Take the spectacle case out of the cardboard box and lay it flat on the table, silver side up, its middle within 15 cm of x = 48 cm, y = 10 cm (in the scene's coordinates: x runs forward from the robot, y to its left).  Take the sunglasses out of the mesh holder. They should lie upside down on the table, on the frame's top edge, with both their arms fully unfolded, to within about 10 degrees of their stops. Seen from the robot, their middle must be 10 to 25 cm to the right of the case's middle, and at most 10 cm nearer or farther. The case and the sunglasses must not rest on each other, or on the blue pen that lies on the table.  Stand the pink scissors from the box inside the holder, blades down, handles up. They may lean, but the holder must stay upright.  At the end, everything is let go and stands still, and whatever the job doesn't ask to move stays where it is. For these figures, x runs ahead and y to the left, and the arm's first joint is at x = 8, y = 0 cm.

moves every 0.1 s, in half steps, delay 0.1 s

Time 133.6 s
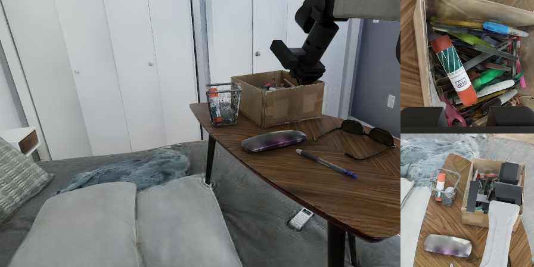C523 R574554448474587542474452583013

R502506499
R502504499
R502504499
R502504499
R502504499
R502504499
R502504499
R503504500
R502504499
R503504500
R504504499
R503504500
R502502499
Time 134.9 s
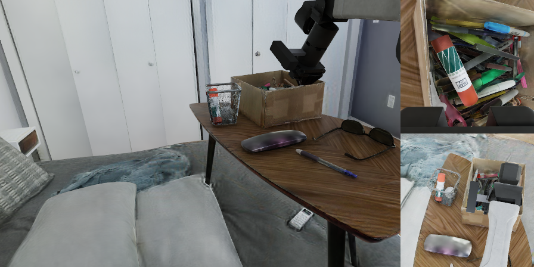C523 R574554448475587542474452584013

R502500499
R500496500
R500494500
R501494502
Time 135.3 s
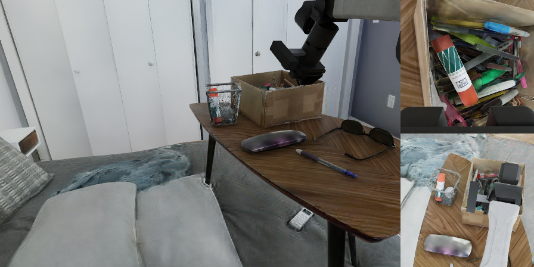C523 R574554447475587542473452584013

R501494502
R501494502
R501494502
R503494500
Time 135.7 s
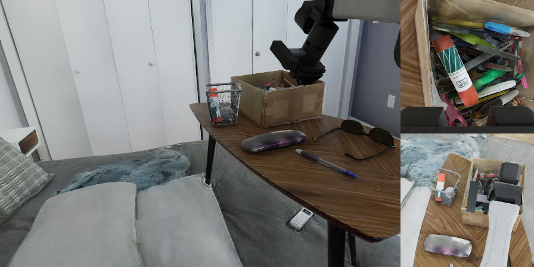C523 R574554447475587541473452584013

R503496500
R503496500
R504498499
R504498499
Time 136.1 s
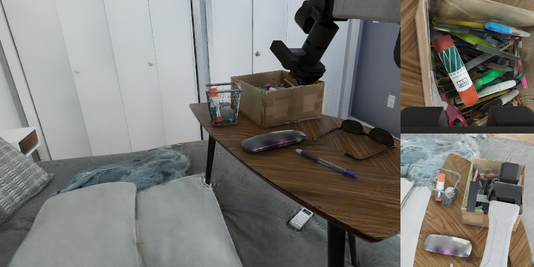C523 R574554447475587541473452584013

R505496496
R505496496
R503496498
R503496498
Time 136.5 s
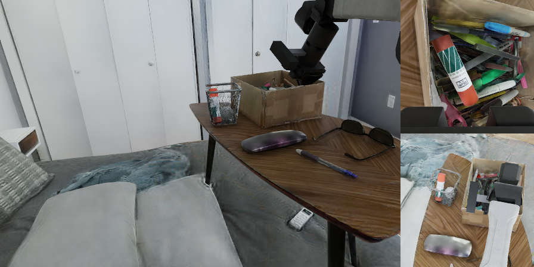C523 R574554447475587542473452583013

R504496499
R503496498
R504496499
R503496498
R504496499
R504496499
R503496500
R503496500
R501494502
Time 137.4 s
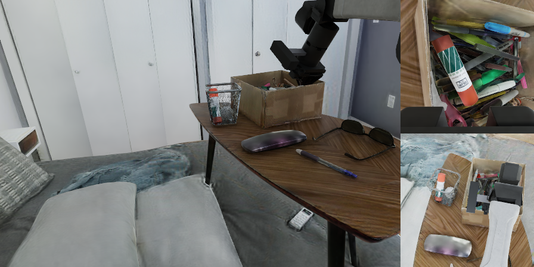C523 R574554447474587542473452583013

R501494502
R501494502
R502496499
R502496499
R500496500
hold
R501496502
R501494502
R501496502
R501496502
R500496500
R502496503
R502496506
R504496509
R499506516
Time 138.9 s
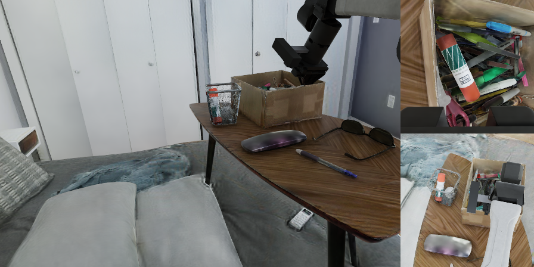C523 R576552446475588541474453584013

R488526514
R482542509
R479546509
R477544510
